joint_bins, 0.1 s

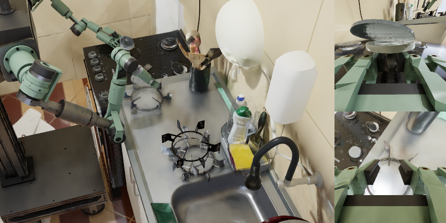R joints 140 -84 -76 -115 26 133 -6, 489 -248 83, 46 27 -85, 50 -86 0, 41. L joints 84 60 -45 -76 -14 -34 -18, 484 266 -108, 57 -82 -9, -82 -57 -1, 20. Camera 147 -1614 1430, 20 65 -74, 96 -29 0

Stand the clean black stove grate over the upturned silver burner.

128 128 128 128 128 127 128 135 128 128 128 128 128 128 128 0
